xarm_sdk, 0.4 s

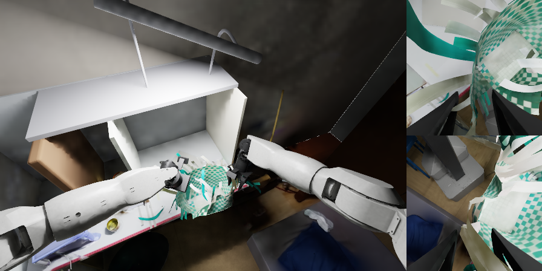R 552 -91 155, -51 26 -82, 61 78 -13, 48. L 535 157 207, 25 -12 -96, -31 -95 4, 48. Base. Camera 155 61 958, 67 -1 -74, -2 -100 0
right.set_servo_cartesian([551.9, -91.3, 155.4, -170.9, -33.9, 136.9])
right.set_gripper_position(454)
left.set_servo_cartesian([534.6, 157.0, 207.1, 177.9, -15.9, -17.7])
left.set_gripper_position(454)
base.move(0.0, 0.0, 0.0)

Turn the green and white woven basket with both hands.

right.set_servo_cartesian([541.6, -92.5, 135.1, -169.9, -33.9, 136.7])
left.set_servo_cartesian([543.2, 157.7, 200.2, 177.9, -16.9, -17.0])
left.set_gripper_position(465)
